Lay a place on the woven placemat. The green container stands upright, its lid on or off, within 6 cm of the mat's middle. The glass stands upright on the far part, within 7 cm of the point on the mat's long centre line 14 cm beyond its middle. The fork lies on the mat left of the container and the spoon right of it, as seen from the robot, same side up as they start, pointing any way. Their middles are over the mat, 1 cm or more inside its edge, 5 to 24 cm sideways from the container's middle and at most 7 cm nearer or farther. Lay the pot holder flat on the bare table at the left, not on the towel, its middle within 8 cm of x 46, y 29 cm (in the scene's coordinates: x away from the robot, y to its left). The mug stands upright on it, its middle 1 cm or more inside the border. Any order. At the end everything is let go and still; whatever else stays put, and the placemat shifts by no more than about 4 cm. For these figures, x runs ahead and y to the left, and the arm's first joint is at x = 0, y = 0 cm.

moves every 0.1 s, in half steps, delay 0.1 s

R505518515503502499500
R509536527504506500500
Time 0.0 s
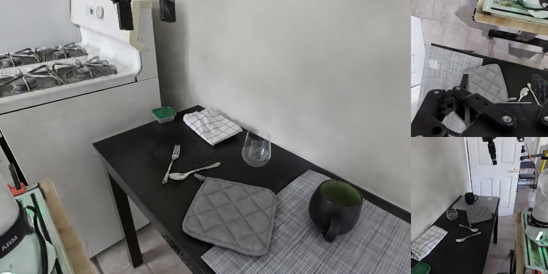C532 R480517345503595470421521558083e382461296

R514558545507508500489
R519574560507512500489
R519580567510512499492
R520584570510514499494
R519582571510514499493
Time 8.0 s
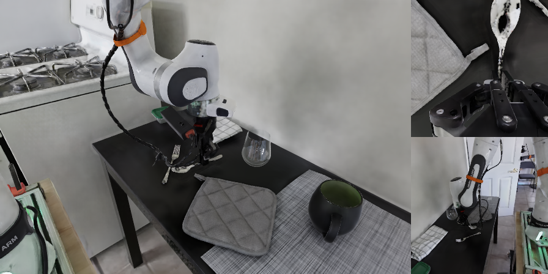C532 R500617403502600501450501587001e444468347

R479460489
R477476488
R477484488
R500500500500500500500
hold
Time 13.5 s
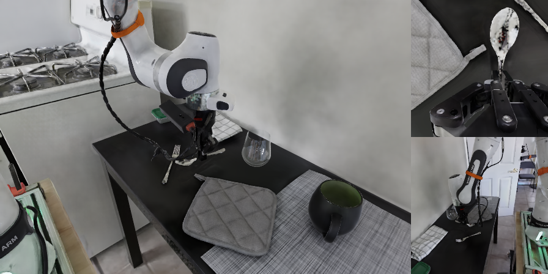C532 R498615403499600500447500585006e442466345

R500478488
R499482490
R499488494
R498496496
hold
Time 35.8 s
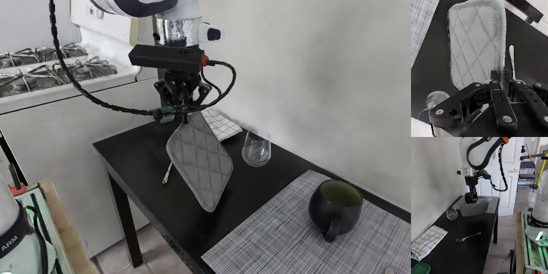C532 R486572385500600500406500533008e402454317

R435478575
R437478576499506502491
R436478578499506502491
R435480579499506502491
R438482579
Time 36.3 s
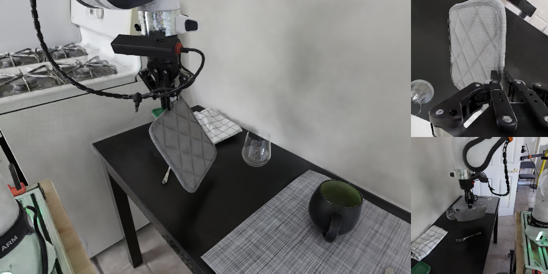C532 R474570399501600500406501534008e401454318

R438486582
R438488582500504504491
R440488583500504504491
R439488584498504503491
R438488586498506503491
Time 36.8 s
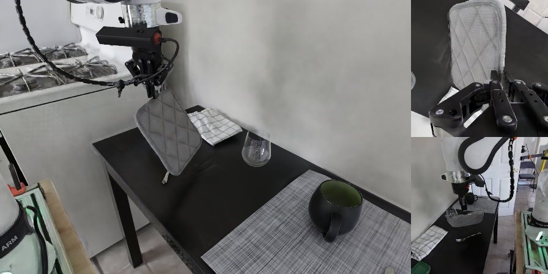C532 R463568412502600501406501534008e402454320

R439488584497506505491
R439490584497504505491
R439490584497504505491
R442490584496504502491
R442500584496504502491
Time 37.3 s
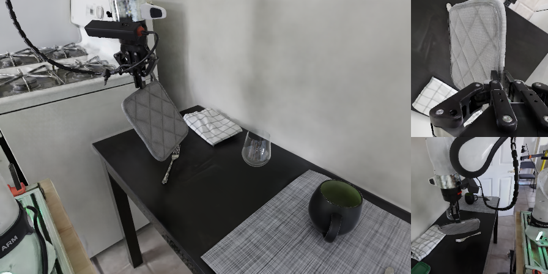C532 R451567427500600502406499535008e405454325

R444510583494504501491
R454518575494504498491
R471544557494502498491
R486568541
R498586529
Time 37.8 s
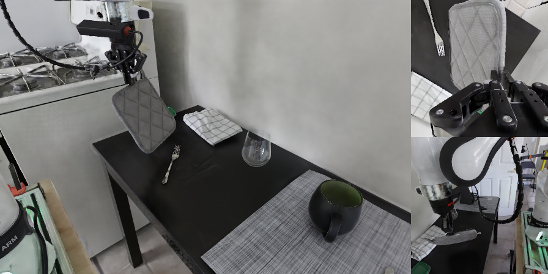C532 R442571437499600500406499535008e411455333

R485588531
R465586532
R450580534
R441578533
R441576533
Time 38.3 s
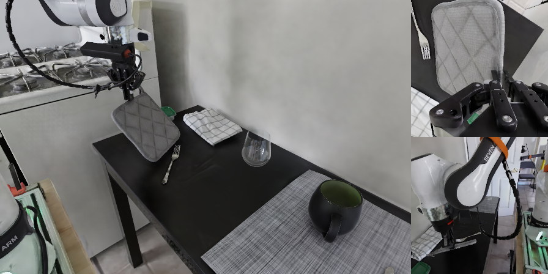C532 R437585441498600499406498535008e419458341

R443576530
R448582529
R454588528
R458592528
R467598526
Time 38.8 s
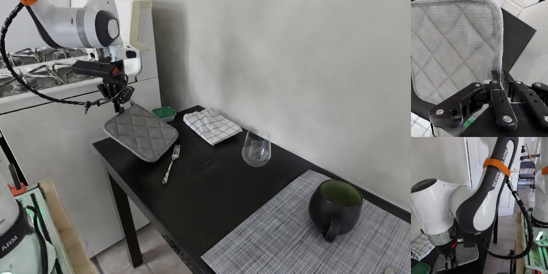C532 R425600445499600499406499535008e425463352

R475596524
R481588526
R487570525
R492558523
R496548521
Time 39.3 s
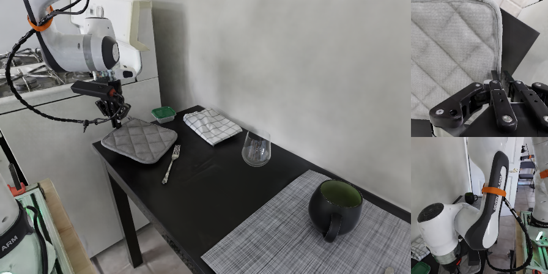C532 R421615446498600498407499536008e429469361

R499540521
R500534519
R501530517
R501528517503502495491
R500522514503500495491
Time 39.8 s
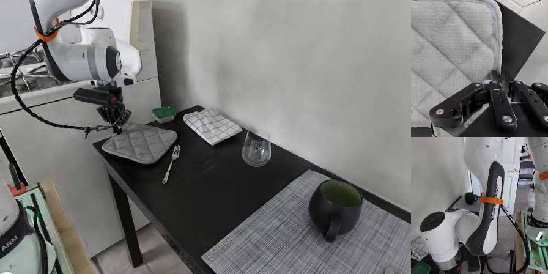C532 R420620447498600498407499536008e431473365

R500522514
R500522514
R500522514
R500520514
R501514513
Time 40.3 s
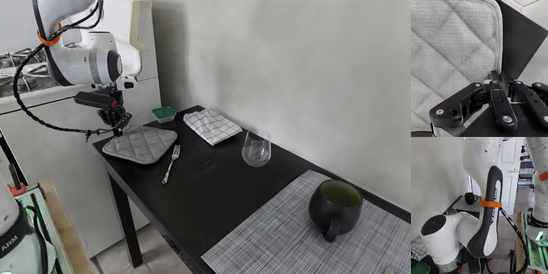C532 R420623447498600499407499536008e431474367

R501510513503500495523
R501508513503500495523
R501508513503500495522
R502508511503500495514
R501508510502500497505
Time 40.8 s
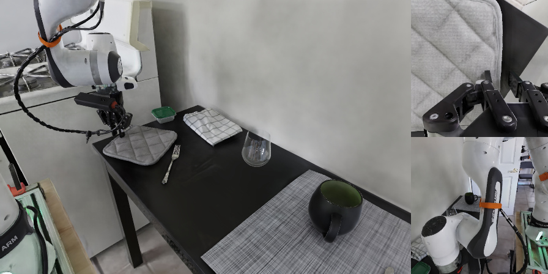C532 R420623448499600499407499536029e431475367

R500506507
R500504504
hold
hold
hold
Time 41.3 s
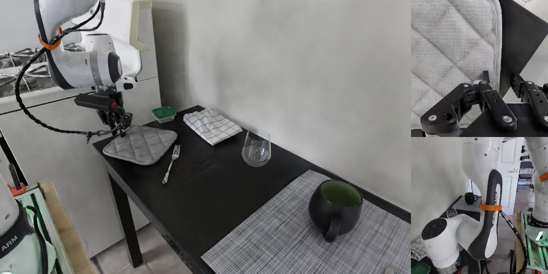C532 R420624449500600500407500536032e431475368

hold
R501478498
R501452498
R518436483500498500500
R536420466497494501500
R558426440496492500500
R572436418496490500500
R572448406494490498500
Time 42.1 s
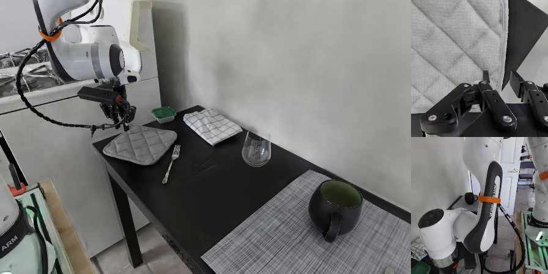C532 R427616449500600503406499534032e431471363

R571460400493488500500
R570466402494488501500
R566472407496488502500
R565474409497488501500
R566478412500488500500
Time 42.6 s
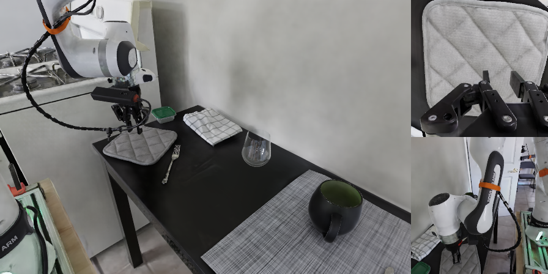C532 R442614436500600500404500529032e433466354

R564478415500490500500
R564480415500490500500
R567480414500490500500
R565480416500490500500
R567482417500490500500
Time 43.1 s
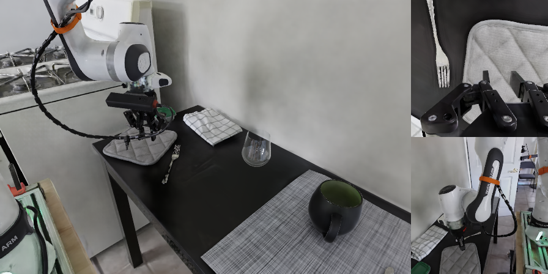C532 R456613424500600500403500523032e434464348

R565482421500490500500
R556482427500490500500
R544482438500492500500
R534484446500492500500
R526484452503494499500
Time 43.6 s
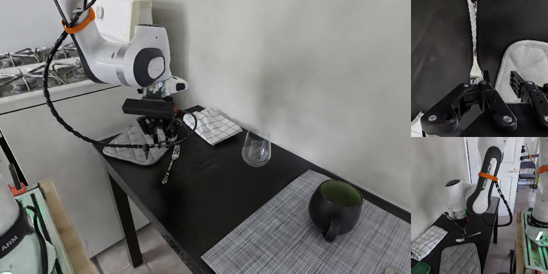C532 R468613415500600499402500519032e436463343

R520484458503494499500
R516484460
R512484463
R508484465
R507484467500496500500
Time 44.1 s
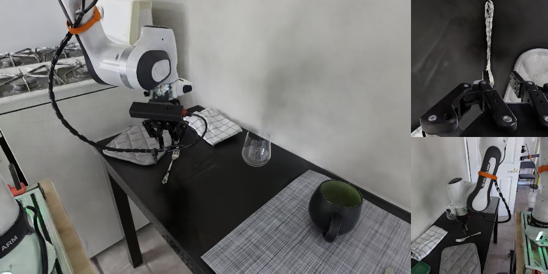C532 R472613411500600500401500517032e436462342

R509484468
R509484468
R505484470
R501484472
R496484476
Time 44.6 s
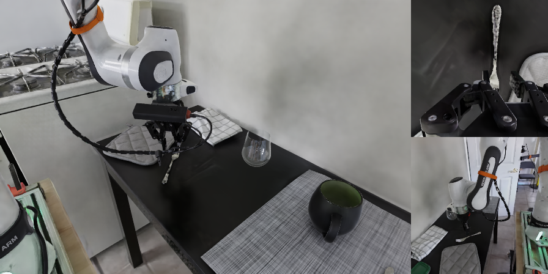C532 R474613409500600500401500516032e436462341

R495484478
R495484478
R495484478
R494484480
R495488485
